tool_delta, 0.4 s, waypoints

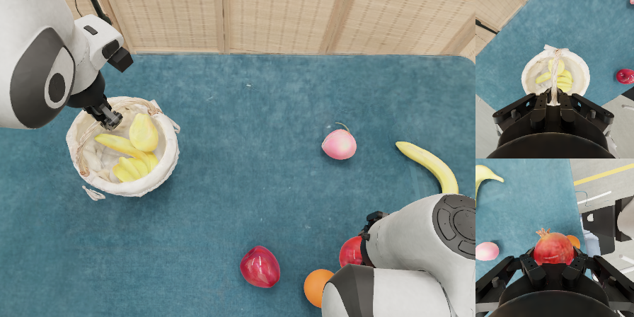R 236 684 64, 0 100 0, -28 0 -96, 76. L -240 592 302, 0 100 -1, 78 0 -62, 8. Camera 846, 1 93 36, 100 -1 0

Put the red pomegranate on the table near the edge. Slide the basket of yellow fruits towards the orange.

R352556498500500501460 L543563500500500481493
